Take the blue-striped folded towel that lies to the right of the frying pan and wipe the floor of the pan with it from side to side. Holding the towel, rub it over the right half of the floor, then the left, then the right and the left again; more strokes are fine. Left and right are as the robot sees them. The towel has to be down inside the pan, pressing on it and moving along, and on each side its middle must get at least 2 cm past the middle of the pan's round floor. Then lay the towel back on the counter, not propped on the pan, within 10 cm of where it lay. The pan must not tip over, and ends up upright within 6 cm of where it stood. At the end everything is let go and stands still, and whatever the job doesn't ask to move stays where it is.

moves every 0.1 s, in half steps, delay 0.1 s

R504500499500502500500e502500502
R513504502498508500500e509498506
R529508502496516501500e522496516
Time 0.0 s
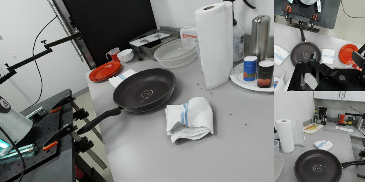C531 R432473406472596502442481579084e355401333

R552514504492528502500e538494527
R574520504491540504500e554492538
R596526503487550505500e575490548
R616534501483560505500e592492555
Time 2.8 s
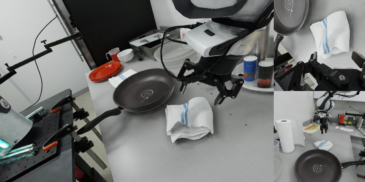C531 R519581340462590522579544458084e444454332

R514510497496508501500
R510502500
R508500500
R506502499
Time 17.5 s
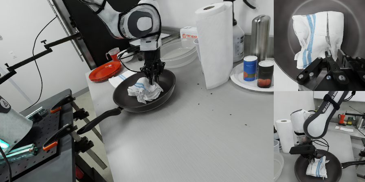C531 R489600413478597487581526552020e439453369

R512496479
R526496458
R531502431
R531510412
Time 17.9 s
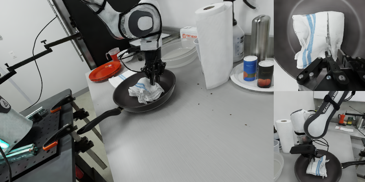C531 R492600410479596485582526551020e439453367

R525514411
R497506462504496501490
R472494514504494501490
R455488550504494499483
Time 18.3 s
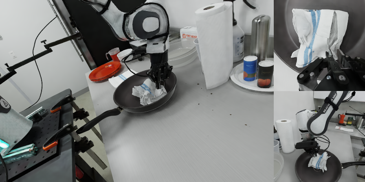C531 R495601401478596485582527550017e441453365

R454486578504494499483
R459486590504496499483
R464490595
R476494574
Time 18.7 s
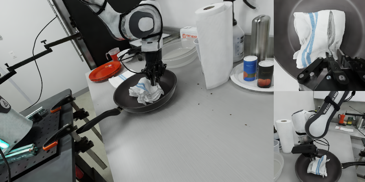C531 R490600411478596485581527552017e439453368

R473510571
R465524570
R459534571
R476522525
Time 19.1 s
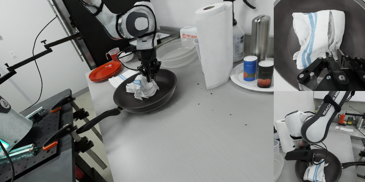C531 R485601422479597484581526553017e438454373

R495504483
R507494452505504503490
R524492428505504503490
R537490409
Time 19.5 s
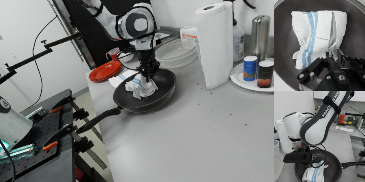C531 R486601421479597484582526552017e438455373

R543490400
R532490416
R520500416
R512508416
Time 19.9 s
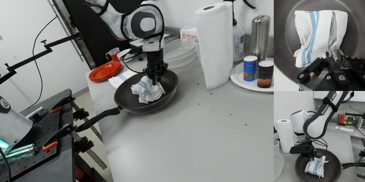C531 R494601409478597485582526550016e440455367

R508512415502494502490
R487502456502494500490
R467494500504494499490
R453486532504494499490
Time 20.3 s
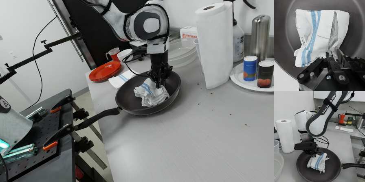C531 R496602403478596485582527550016e441455365

R449484563
R450486585
R456490596
R467494578
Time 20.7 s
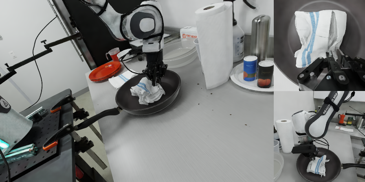C531 R490601413479596484581526553016e439454369

R468504574
R463518573
R460530573505504503490
R476518531505504503490
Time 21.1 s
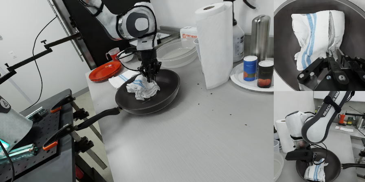C531 R485602422480597484580526553016e438454373

R492502489505504503490
R502494457505506503490
R519492433505506503490
R532492414505504503490
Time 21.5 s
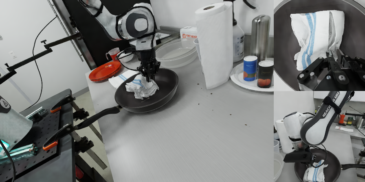C531 R486601421480597484581526552016e438455373

R540490402505500503490
R531490418505498503490
R522498418505498503490
R514504418505496503490
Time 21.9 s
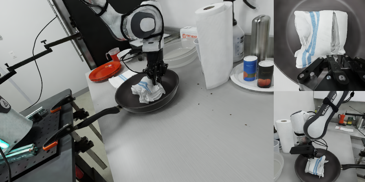C531 R493601410479597485582526550016e440455368

R510508416504496501490
R488500458
R466490503
R452482534502494502490
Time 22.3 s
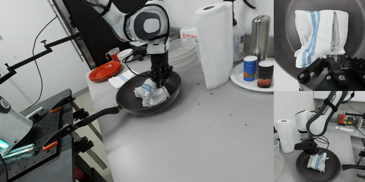C531 R496602402478596485582526550015e441454365

R448482565502494502490
R450484585
R456488594
R468488576
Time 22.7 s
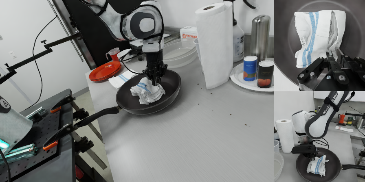C531 R490601413479597485581526553015e439454369

R467502572
R463518571
R457530572505504503490
R473520530505504503490
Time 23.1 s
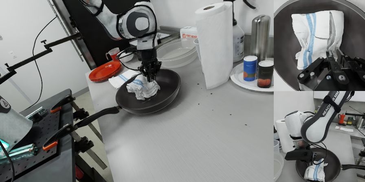C531 R485602422480596483580526553015e438455373

R491502487505504503490
R501496455505506503490
R519494431507506503490
R530492416507504503490
